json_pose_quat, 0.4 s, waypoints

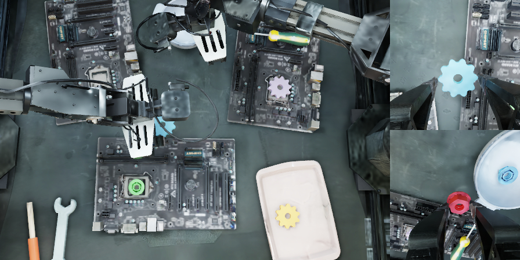R 212 -49 85, -2 -4 -100, 97 23 -3, 25. L 38 51 86, 4 -42 -91, -99 -13 1, 54. Camera -122 2 865, 19 -3 -98, 0 -100 3
{"right": {"position": [0.212, -0.049, 0.085], "rotation": [0.004, 0.619, 0.785, -0.021], "gripper": 0.025}, "left": {"position": [0.038, 0.051, 0.086], "rotation": [0.148, 0.733, -0.644, 0.160], "gripper": 0.054}}

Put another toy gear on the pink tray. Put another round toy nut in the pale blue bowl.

{"right": {"position": [0.278, 0.013, 0.086], "rotation": [-0.002, 0.637, 0.771, 0.000], "gripper": 0.000}, "left": {"position": [-0.038, -0.088, 0.091], "rotation": [0.186, 0.659, -0.709, 0.169], "gripper": 0.013}}
